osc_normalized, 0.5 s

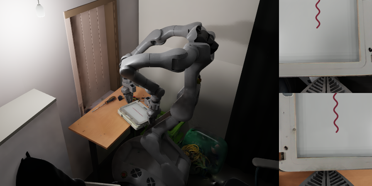R 481 -100 24, -11 6 -99, 54 84 0, 0. L 236 61 23, 13 -9 -99, -54 -84 1, 0. Camera -235 1462 1308, 31 -77 -56, -93 -37 0

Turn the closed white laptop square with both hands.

[-0.027, 0.015, 0.001, 0.000, 0.000, 0.000, 1.00, 0.031, -0.019, -0.001, 0.000, 0.000, 0.000, 1.00]
